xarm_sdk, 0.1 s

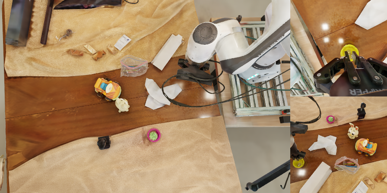R 300 37 73, -10 -1 -100, 96 -27 -9, 17. Camera 525 344 974, -1 -21 -98, -100 5 0
arm.set_servo_cartesian([299.6, 36.5, 72.9, -174.7, 2.1, 74.3])
arm.set_gripper_position(167)

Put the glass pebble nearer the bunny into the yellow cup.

arm.set_servo_cartesian([303.5, 26.8, 65.1, -174.9, 1.8, 74.8])
arm.set_gripper_position(4)
